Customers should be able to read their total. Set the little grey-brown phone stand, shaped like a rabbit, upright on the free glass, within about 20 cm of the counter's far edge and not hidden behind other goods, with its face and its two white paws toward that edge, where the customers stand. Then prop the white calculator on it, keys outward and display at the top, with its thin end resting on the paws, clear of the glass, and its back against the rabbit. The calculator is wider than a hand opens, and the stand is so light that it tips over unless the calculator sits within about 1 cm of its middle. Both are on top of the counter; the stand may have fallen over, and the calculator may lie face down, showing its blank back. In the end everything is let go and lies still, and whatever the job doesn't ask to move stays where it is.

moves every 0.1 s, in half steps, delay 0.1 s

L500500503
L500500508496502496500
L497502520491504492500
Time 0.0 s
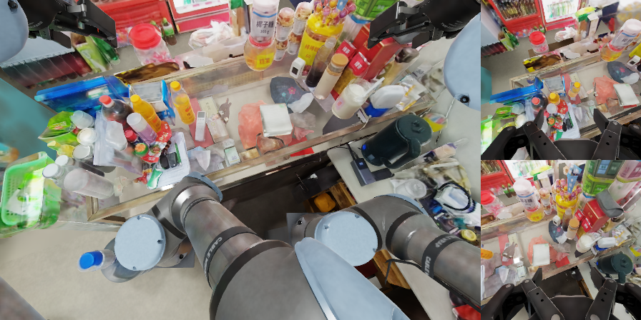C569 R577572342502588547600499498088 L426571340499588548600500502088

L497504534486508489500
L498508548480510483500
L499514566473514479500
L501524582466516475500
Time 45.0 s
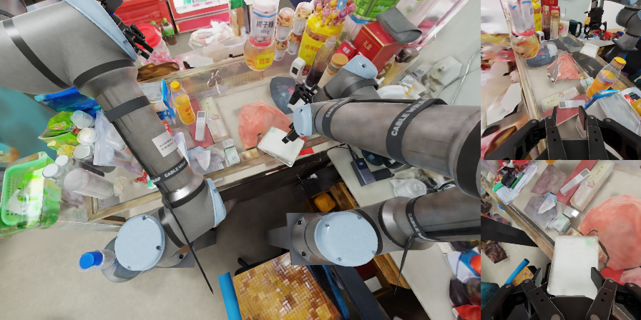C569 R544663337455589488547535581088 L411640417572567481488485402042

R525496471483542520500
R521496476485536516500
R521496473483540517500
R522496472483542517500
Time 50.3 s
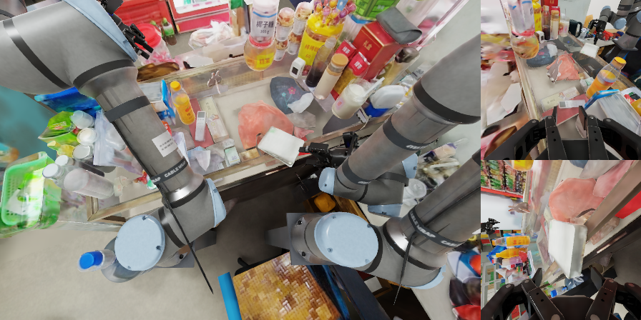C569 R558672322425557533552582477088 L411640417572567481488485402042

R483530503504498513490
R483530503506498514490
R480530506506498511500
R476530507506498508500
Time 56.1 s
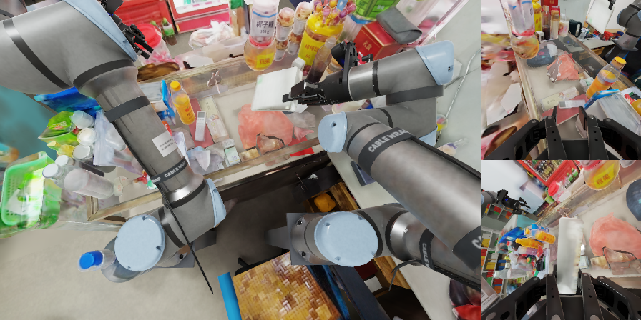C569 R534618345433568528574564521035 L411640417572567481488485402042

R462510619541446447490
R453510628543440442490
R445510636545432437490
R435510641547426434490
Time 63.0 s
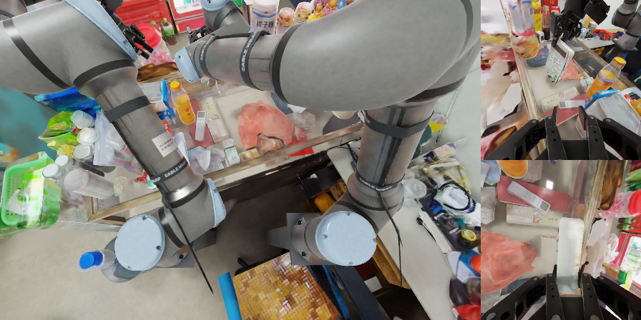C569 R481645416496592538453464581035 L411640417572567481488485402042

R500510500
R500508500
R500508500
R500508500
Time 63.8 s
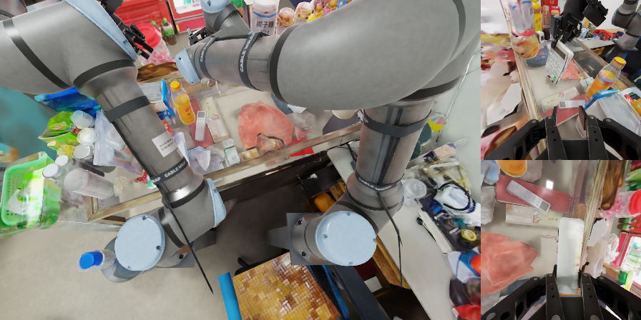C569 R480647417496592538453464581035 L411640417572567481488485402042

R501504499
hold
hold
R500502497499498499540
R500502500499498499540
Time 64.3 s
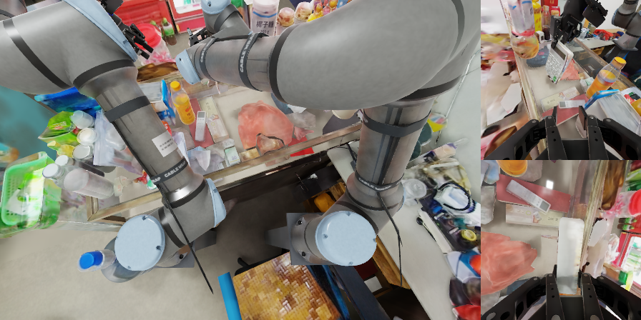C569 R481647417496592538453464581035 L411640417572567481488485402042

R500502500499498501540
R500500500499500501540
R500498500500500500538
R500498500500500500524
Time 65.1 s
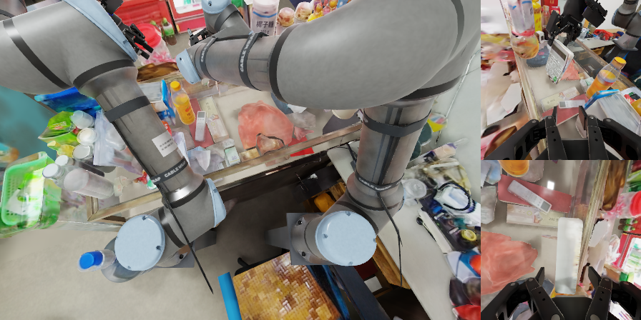C569 R481647416496593538452465581080 L411640417572567481488485402042

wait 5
R503470491
R507440482
R508412472
R511394466
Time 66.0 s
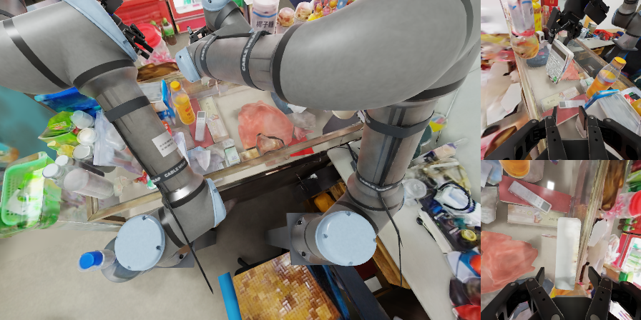C569 R481644416496593538452465581080 L411640417572567481488485402042

R512384462
R512380462
R510408470
R507436479
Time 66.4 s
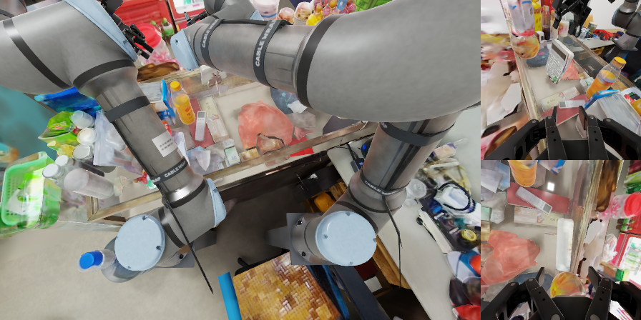C569 R483631411496593538452465581080 L411640417572567481488485402042

R504464487
R501482493
R500492497
hold
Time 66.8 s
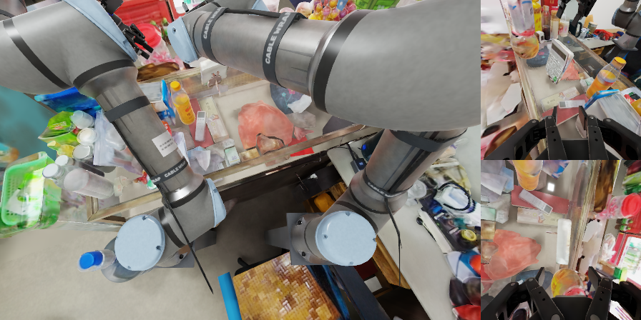C569 R483625409496593538452465581080 L411640417572567481488485402042

hold
hold
hold
hold
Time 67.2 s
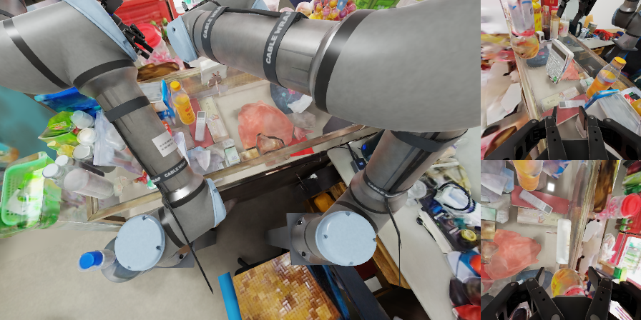C569 R483624409496593538452465581080 L411640417572567481488485402042

hold
hold
hold
hold
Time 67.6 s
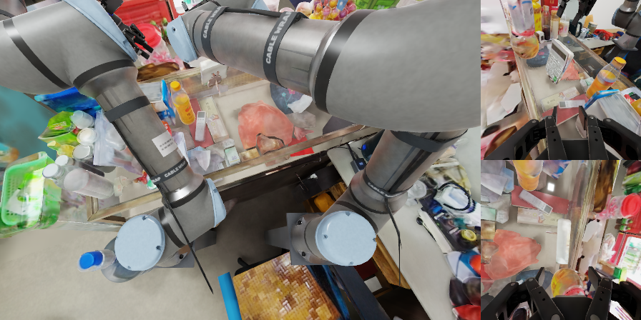C569 R483624409496593538452465581080 L411640417572567481488485402042

hold
hold
hold
hold
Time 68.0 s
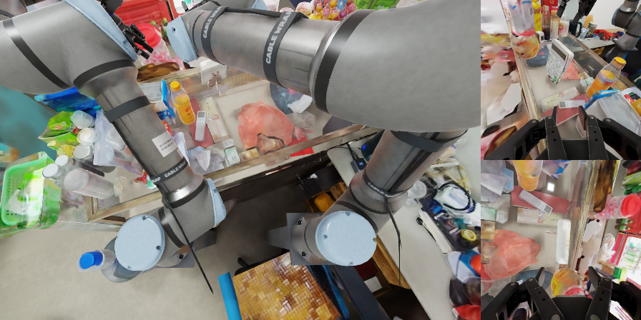C569 R483624409496592538452465581080 L411640417572567481488485402042

hold
hold
hold
hold
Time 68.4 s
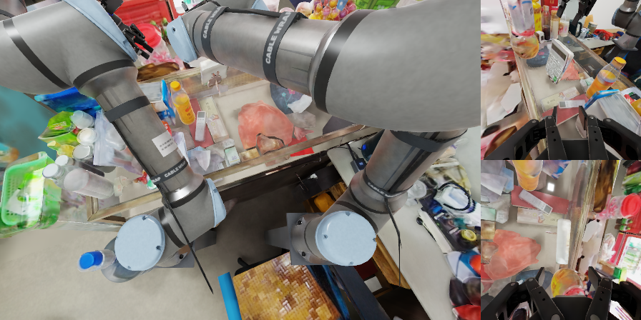C569 R483625409496592538452465581080 L411640417572567481488485402042

done
